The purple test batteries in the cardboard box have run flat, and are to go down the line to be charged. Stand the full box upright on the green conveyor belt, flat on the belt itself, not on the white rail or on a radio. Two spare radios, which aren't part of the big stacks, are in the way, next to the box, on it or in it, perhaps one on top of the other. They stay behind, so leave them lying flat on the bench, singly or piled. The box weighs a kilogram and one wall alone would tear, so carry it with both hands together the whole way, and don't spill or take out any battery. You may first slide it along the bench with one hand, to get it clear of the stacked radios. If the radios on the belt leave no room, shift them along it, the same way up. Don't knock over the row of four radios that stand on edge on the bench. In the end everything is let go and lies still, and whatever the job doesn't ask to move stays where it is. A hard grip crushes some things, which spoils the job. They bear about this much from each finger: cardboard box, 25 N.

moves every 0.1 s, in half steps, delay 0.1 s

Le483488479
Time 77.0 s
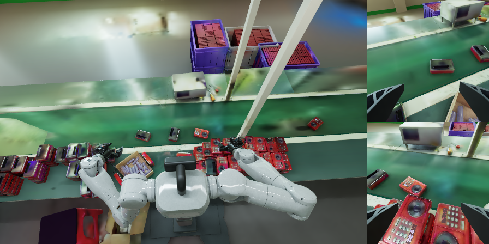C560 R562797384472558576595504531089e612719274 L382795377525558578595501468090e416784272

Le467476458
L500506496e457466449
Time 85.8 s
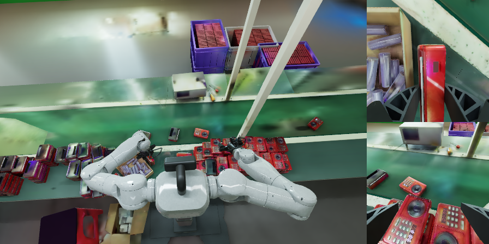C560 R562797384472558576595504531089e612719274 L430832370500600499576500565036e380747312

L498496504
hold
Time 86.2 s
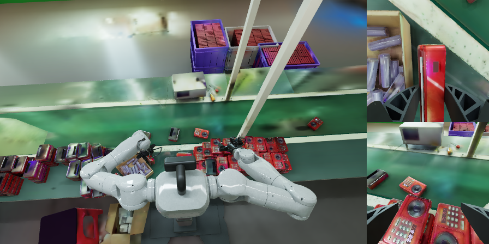C560 R562797384472558576595504531089e612719274 L430831370500600500575500566036e379746313

L514498505504492496490
L527498510509486493490
L545500513515476487490
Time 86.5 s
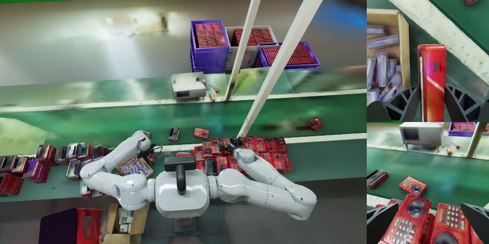C560 R562797384472558576595504531089e612719274 L432831371502600502573497569036e379746313

L557500518521468483490
L557502510525468482490
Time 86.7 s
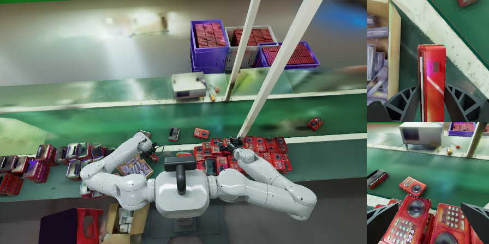C560 R562797384472558576595504531089e612719274 L437830373506599510564488576036e379747311

L554504504527466482490
L547508491529468484490
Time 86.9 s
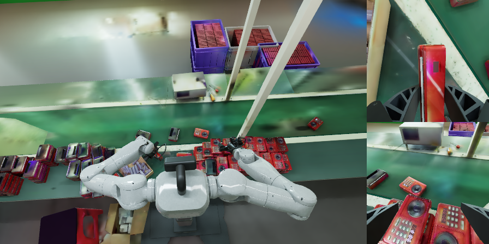C560 R562797384472558576595504531089e612719274 L443830375511597521553476581036e379748309

L543510487533472484490
L541512481531472484490
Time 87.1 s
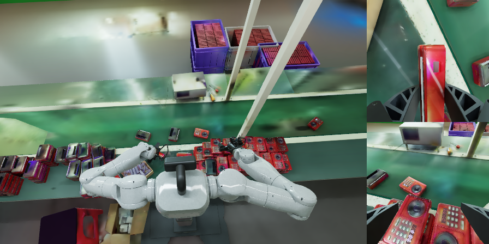C560 R562797384472558576595504531089e612719274 L448830376513592536541462583036e378750305

L542516477529472486490
L540518479523478487490
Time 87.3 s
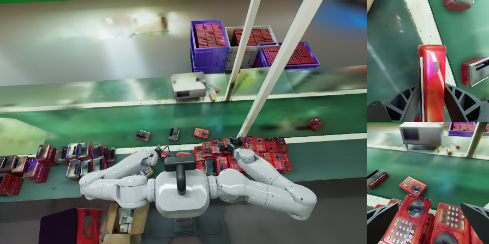C560 R562797384472558576595504531089e612719274 L451831376513586549529449581036e379752301

L536518478517484487490
L521522487511490493490
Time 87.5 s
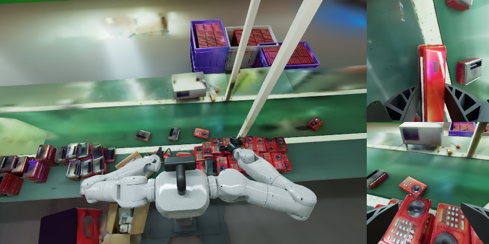C560 R562797384472558576595504531089e612719274 L454832375513581557520441578036e380756298

L511530489e518530475
L502520496500498500531e511520481
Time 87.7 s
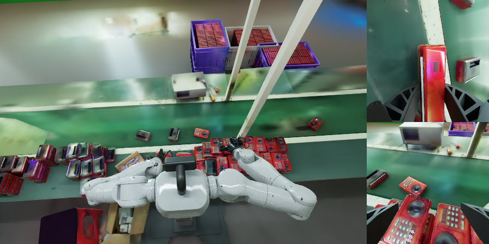C560 R562797384472558576595504531089e612719274 L456834374513579560517439577036e382759296

L500508496500498500531
L500500500500500500522
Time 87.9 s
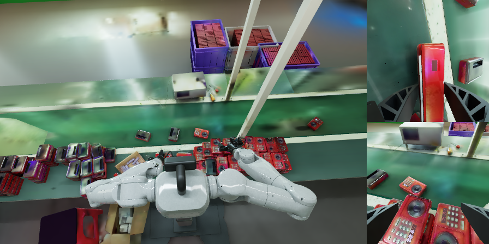C560 R562797384472558576595504531089e612719274 L457836373513579560517439577052e383760294

L500500500500500500505
L498500502
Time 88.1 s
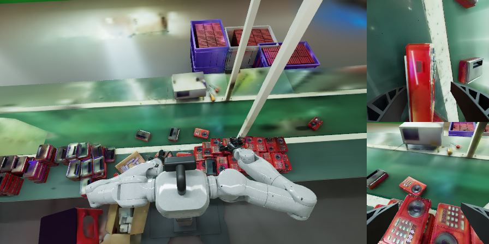C560 R562797384472558576595504531089e612719274 L457836373513579560517439577065e383761294

L498500502
hold
L498512494
L497524488
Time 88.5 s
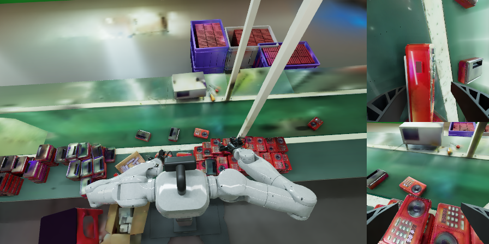C560 R562797384472558576595504531089e612719274 L457836373513579560517438577066e383761294

R483500511 L495528478
R464502522 L496524470
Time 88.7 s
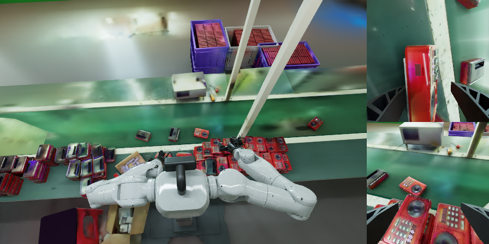C560 R562797384473558577595504531089e612719275 L456838372513578561517438577066e383761293

R431502536 L495518462e498502466
R413502546 L491512457e497498460
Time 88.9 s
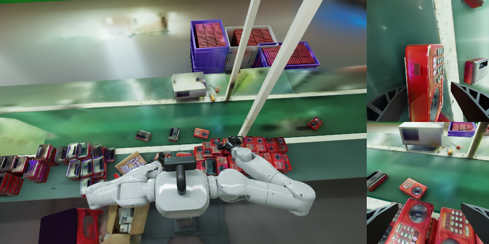C560 R558797387474559577595504530089e613720281 L456840369513578561517438576066e383761291

R400502552 L493492459
R398504553 L494474466
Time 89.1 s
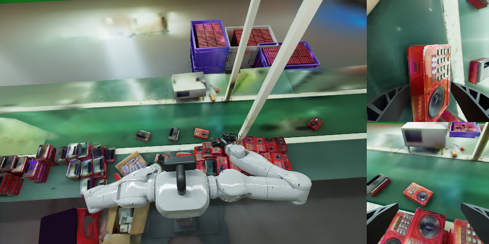C560 R549798392474558577595504529089e614722292 L455840365513579560517438577066e382760287

R398506553 L488438471496502502500
R398506553 L480416467492506503500
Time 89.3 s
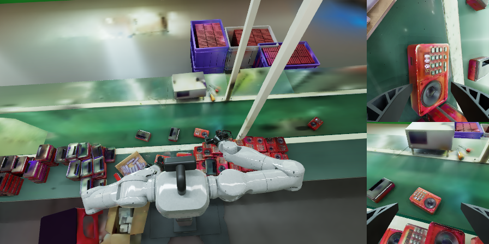C560 R540798398474559577595504530089e613723307 L454837362513580559517439578066e380757286

R398508551500498500500 L456412469482520507500e448398497
R397514545498500498500 L432426465469530512500e448368503
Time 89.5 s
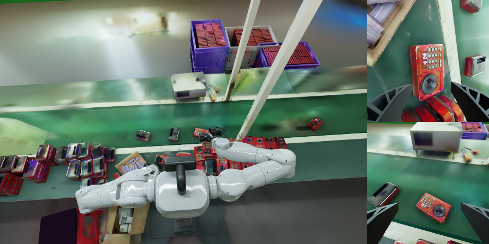C560 R530799403474559577595504530089e608724320 L452828358515583554521444580066e375749286

R395522537496502498460 L406442466469530518479
R392526533496502500460 L396454469473530518479
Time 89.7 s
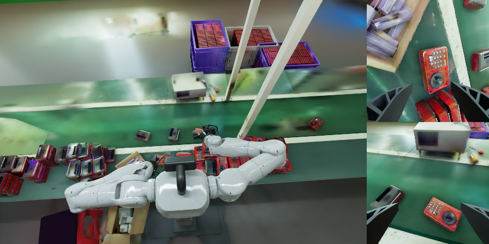C560 R520801408475560576596504528082e601725333 L445822353517590541533456584061e371735286

R394534525494504498460 L388474471479526519488
R397538519492508497460 L384490470483522519500
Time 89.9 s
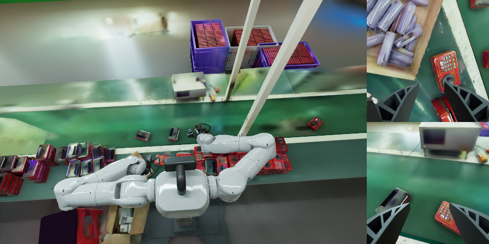C560 R510804411477562575596504526050e592728343 L436818348517594529544466583046e368720286

R395544511490508497460 L382500464483522517500
R395548507490508497472 L382504464485520517500
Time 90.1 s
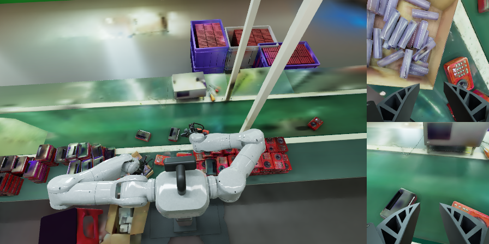C560 R500808413481564574597503523019e582732350 L425817345515596522554474580045e369707286

R398550503490510497490 L382508462485518517500
R400552501490510497500 L384508460485520517500
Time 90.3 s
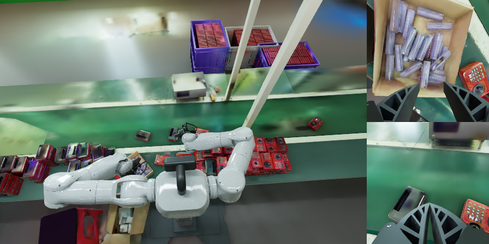C560 R490814413484568572598503519000e571736356 L414818341511598516561481577045e371699285

R400552501490510497500 L387508458483520515500
R400552501490512497500 L388508459483518515500
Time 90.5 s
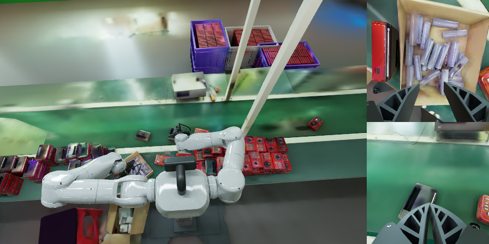C560 R480819414488570570599502515000e559741358 L403819337507599509568488572045e372693285

R404548502490512497500 L406522466487514513500
R408546500490510497500 L428534469489510509500e499504518
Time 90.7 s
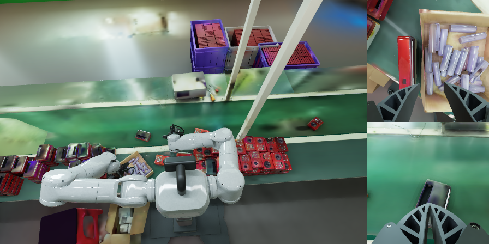C560 R470825414492573568599501510000e547745359 L392820334502600504574496567045e373691286

R430534501492508497500 L459542477494504504500e493518518
R450524501494506498500 L477542482
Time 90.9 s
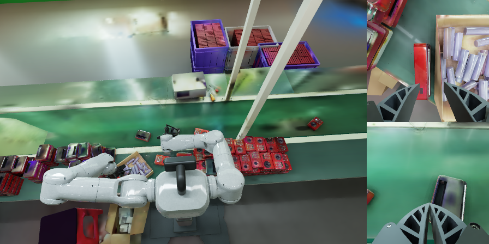C560 R462829414495575566600500507000e536748357 L386823331500600501576500565045e373692287

R476512502 L493526491
R490504499 L496510494
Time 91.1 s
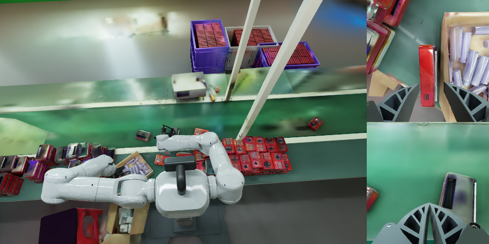C560 R458831414497576564600500505000e531750356 L384827330500600500576500565045e372694288

hold
hold
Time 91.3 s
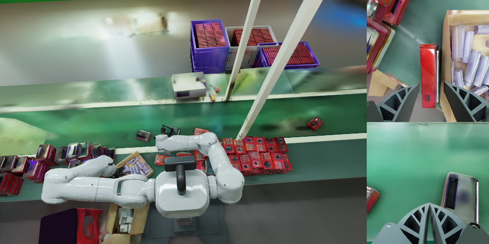C560 R457831414497576564600500505000e530750356 L384827330500600500576500565045e372694288

hold
R501510516 L494514500
R504520536 L492526499
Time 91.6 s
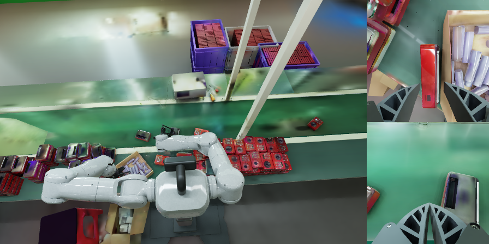C560 R457832415497577564600500505000e529750355 L383828330500600500576500565045e372695288

R510536559 L496530500
R511546571 L500530502
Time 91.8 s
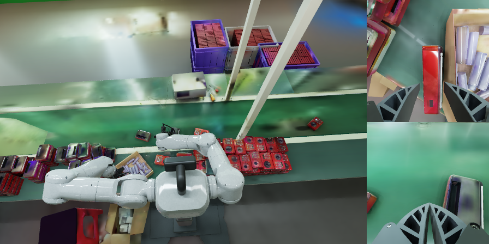C560 R457834419496577564600500505000e527751354 L383831330500600500576500565045e371698288

R514556555 L500528502
R512560535 L502526502
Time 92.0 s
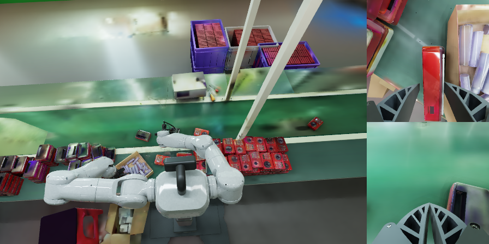C560 R458840426496577564600501505000e522753352 L383834330500600500576500565045e370701288

R521542515 L500514502500500500475
R536520508 L502504502500500498475
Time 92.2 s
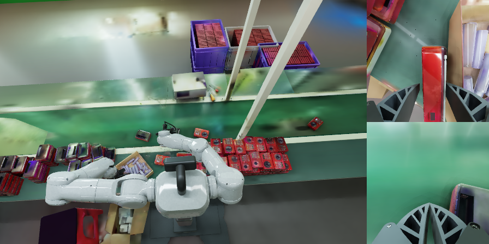C560 R459845429496577564600501505000e518755349 L383836330500600500576500565039e370703288

R546508507 L498482502500500500487
R548502505 L498464502500500500487
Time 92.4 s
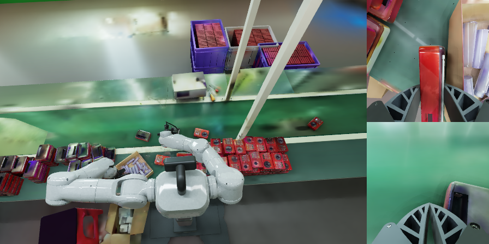C560 R462847429496577564600500505000e520756349 L383836329500600500576500565033e370703288

R564500506 L498440500502500500487
R576500509 L498424500
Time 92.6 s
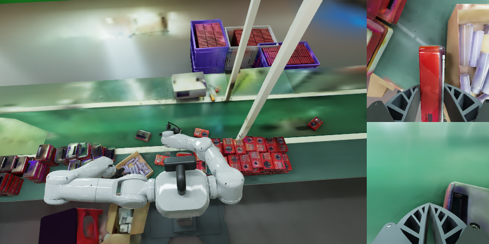C560 R466847429496577564600501505000e525755351 L383832329501600500576500565033e371698288

R582500509 L494434500
R586502508 L494450502
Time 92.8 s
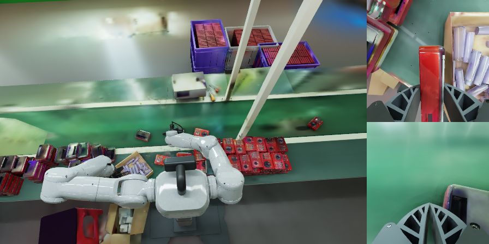C560 R473847430496577564600501505000e533755353 L383824329501600500575499566033e373691288

R572498507 L498474500
R558498506 L500492502
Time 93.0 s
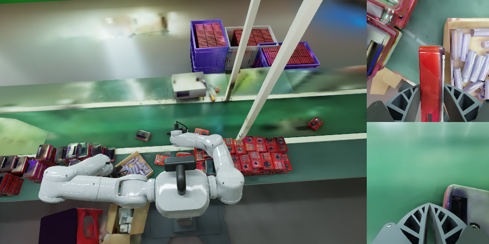C560 R481847430497577564600500505000e540754355 L382820329500600500576500565033e375687288

R522486499
R492472495
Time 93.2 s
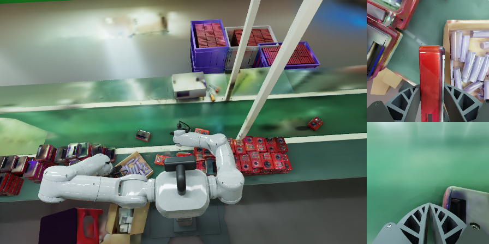C560 R485846430497577564600500505000e544753355 L382820329500600501576500565033e375686288

R483446481
R490424469
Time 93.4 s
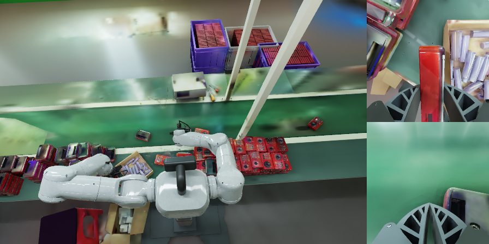C560 R484843429498577564600499505000e546752356 L382820329500600501576500565033e375686288

R498436476
R499452484
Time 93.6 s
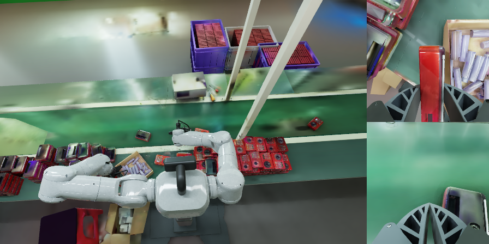C560 R484836426498577564600499505000e549749357 L382820329500600500576500565033e375686288

R501476492
R500490500
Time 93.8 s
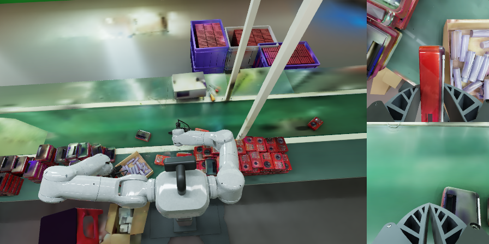C560 R483832424497577564600500505000e551747358 L382820329500600501576500565033e375686288

R504498500
R504498500
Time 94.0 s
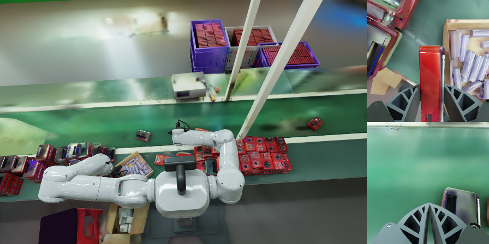C560 R483832424497577564600500505000e551747358 L382820329500600501576500565033e375686288

R504498502
hold
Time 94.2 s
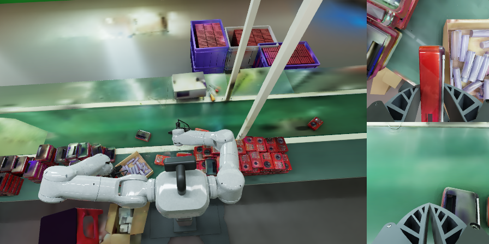C560 R483832424497577564600500505000e552746358 L382820329500600501576500565033e375686288

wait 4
L508480505
L517460509
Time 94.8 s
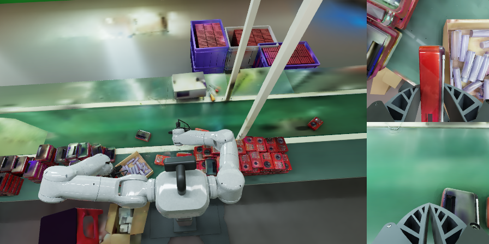C560 R484831424497577564600500505000e552746358 L383819329500600500575500566033e376685288

L555466516500496502490
L591482516500494502490
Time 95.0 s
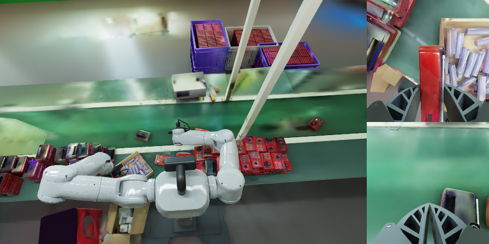C560 R484831424497577564600500505000e552746358 L386816330500600500575500567033e377683287

L617494514502494498490
L620500510502494498490
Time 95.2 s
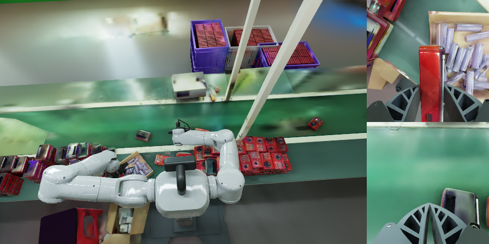C560 R484831424497577564600500505000e552746358 L395814332498600500572501569033e376685288

L624502508500494496490
L626502508500494494490
